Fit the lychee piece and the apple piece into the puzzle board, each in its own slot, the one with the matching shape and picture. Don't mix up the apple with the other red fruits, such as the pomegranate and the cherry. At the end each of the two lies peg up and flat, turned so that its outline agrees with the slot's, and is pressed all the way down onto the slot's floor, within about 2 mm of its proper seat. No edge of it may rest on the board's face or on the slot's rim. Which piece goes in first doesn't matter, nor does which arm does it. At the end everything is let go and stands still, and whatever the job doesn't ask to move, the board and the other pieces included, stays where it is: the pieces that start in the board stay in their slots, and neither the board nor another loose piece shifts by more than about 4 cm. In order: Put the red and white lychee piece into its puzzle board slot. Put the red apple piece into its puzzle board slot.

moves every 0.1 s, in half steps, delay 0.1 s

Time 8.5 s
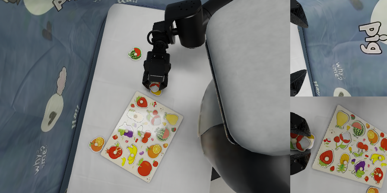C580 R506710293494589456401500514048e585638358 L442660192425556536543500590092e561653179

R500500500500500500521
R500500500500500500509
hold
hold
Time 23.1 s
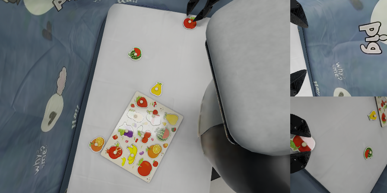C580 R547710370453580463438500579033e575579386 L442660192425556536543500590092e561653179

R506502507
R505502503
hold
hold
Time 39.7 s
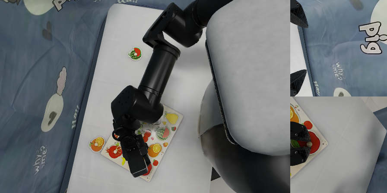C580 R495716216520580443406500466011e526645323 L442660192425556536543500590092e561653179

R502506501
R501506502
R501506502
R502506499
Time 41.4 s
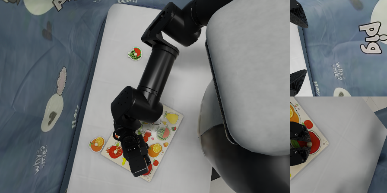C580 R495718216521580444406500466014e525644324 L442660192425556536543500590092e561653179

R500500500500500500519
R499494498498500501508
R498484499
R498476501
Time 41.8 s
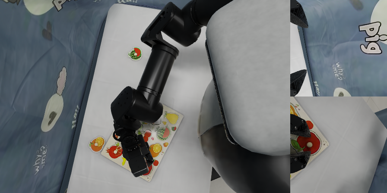C580 R496717217521580444406500465033e524643324 L442660192425556536543500590092e561653179

R495458505
R493444514
R488438518
R490436517
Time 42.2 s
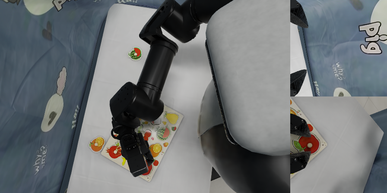C580 R495708219521580444406501465033e523642327 L442660192425556536543500590092e561653179

R492460508
R494484502
hold
hold
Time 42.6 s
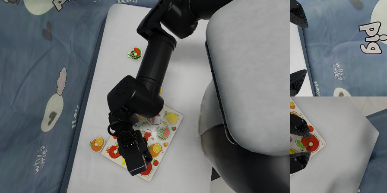C580 R494703220521580444406500465033e522641329 L442660192425556536543500590092e561653179

hold
hold
hold
hold
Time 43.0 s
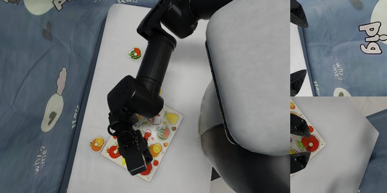C580 R494703220521580444406500465033e522641329 L442660192425556536543500590092e561653179

hold
hold
hold
hold
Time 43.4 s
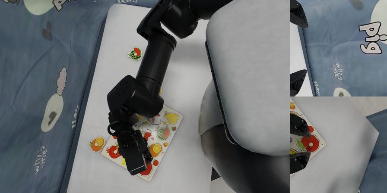C580 R494703220521580444406500465033e522641329 L442660192425556536543500590092e561653179

hold
hold
hold
hold
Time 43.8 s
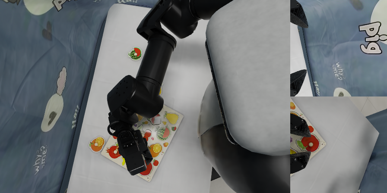C580 R494703220521580444406500465033e522641329 L442660192425556536543500590092e561653179

done
